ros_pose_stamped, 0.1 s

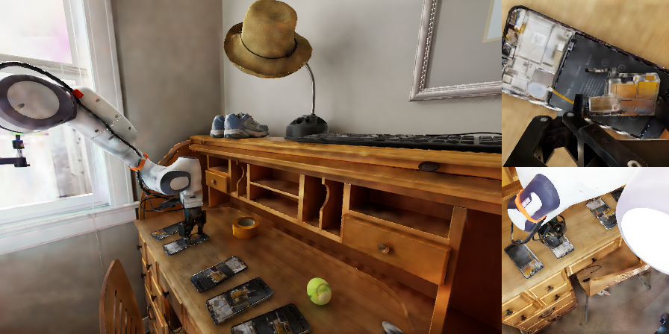R 706 21 185, 0 0 -100, 97 23 0, 69. Camera 232 -642 638, 78 60 -19, 61 -79 0
pose: {position: {x: 0.7061, y: 0.0212, z: 0.1849}, orientation: {x: 0.620, y: 0.784, z: 0.002, w: 0.001}}
gripper: {position: 0.0689}

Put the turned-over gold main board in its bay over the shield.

pose: {position: {x: 0.7039, y: 0.0216, z: 0.1852}, orientation: {x: 0.620, y: 0.785, z: -0.002, w: -0.002}}
gripper: {position: 0.0284}
